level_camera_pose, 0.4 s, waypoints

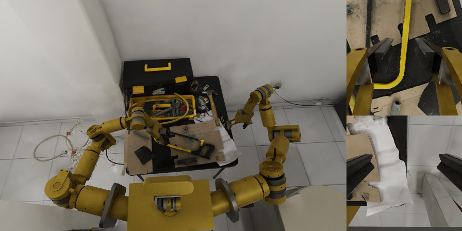R 408 1247 545, -1 100 -4, 100 2 8, 91. L -64 1254 465, 35 93 -7, -21 0 -98, 34. Camera 1358, -1 89 46, 100 1 0
R602812386499600496600502508091 L484813366535593493479500402034

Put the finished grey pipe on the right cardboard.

L448819385538591484463499407034
